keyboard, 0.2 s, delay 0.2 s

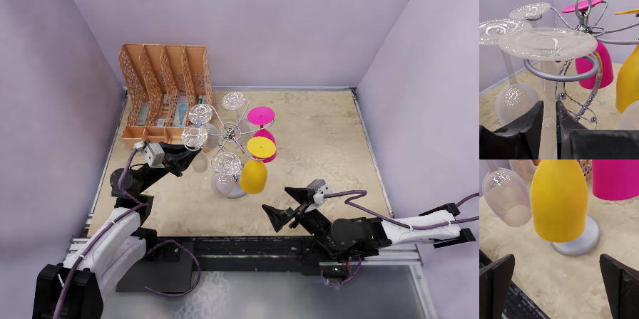R 111 627 224, -65 7 75, 75 21 63, 88. L -128 577 359, 79 -26 55, 58 7 -81, 11. Camera 856, 0 87 48, 100 0 0

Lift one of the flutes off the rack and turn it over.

L> d6 f1 s2 x11
